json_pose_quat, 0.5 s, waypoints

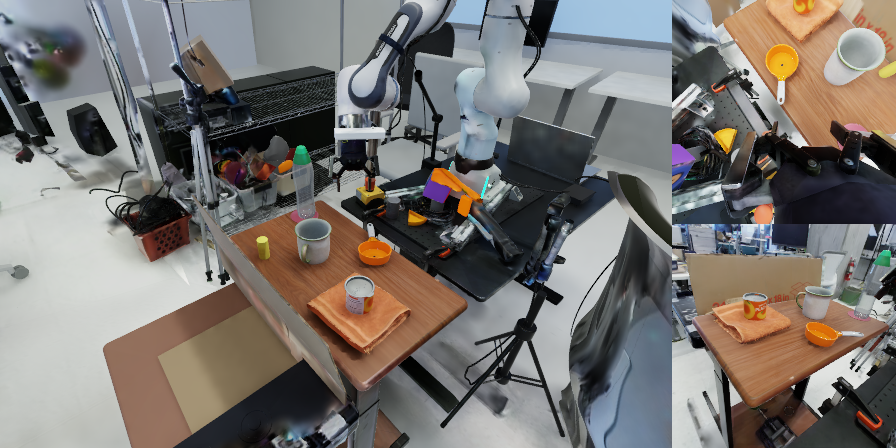R 421 -98 108, 24 38 -89, 85 -53 0, 88. Camera 1000 608 642, -48 -66 -58, -81 59 0
{"arm": {"position": [0.421, -0.098, 0.108], "rotation": [0.111, -0.850, -0.472, -0.204], "gripper": 0.088}}

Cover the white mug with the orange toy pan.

{"arm": {"position": [0.425, -0.014, 0.085], "rotation": [0.063, -0.868, -0.479, -0.114]}}
